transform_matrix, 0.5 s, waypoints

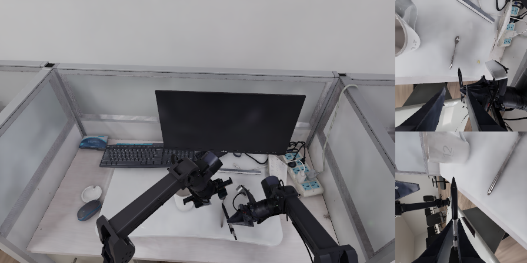R 288 -74 173, -17 83 -54, 18 -51 -84, 9. L 331 -14 234, 19 -36 -91, 28 -87 41, 41. Camera -114 0 1009, 70 7 -71, 11 -99 0
right matrix: 0.970 0.179 -0.166 0.288 0.236 -0.512 0.826 -0.074 0.062 -0.840 -0.539 0.173; gripper: 0.009
left matrix: 0.939 0.285 0.194 0.331 0.338 -0.868 -0.362 -0.014 0.065 0.406 -0.912 0.234; gripper: 0.041

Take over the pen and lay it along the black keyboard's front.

right matrix: 0.981 0.149 -0.127 0.291 0.184 -0.485 0.855 -0.062 0.066 -0.862 -0.503 0.188; gripper: 0.000
left matrix: 0.942 0.308 0.130 0.330 0.334 -0.859 -0.388 -0.015 -0.008 0.409 -0.912 0.236
